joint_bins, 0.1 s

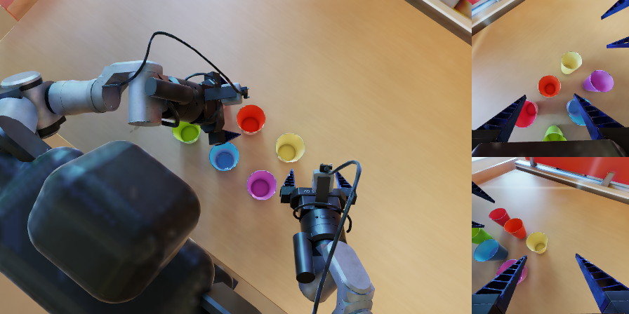R joints -23 -85 58 -128 1 21 -21, 361 -203 166, 64 46 -61, 59 -81 1, 102. L joints -22 36 -32 -125 33 71 83, 364 32 163, 45 -50 -75, -74 -67 0, 103. Camera 143 -139 1253, 12 10 -99, 61 -80 0

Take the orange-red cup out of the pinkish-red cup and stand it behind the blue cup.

done
